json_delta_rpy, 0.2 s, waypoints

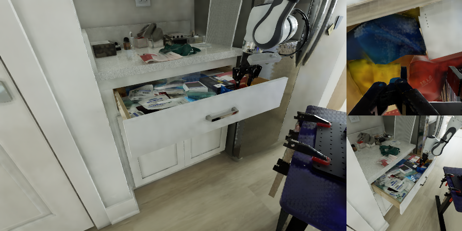R 470 -248 -128, 10 -9 -99, 66 75 0, 57. Camera 236 605 194, 55 -66 -51, -79 -61 -6

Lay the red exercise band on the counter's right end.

{"arm": {"position": {"x": 4.5, "y": -2.3, "z": -10.8}}}
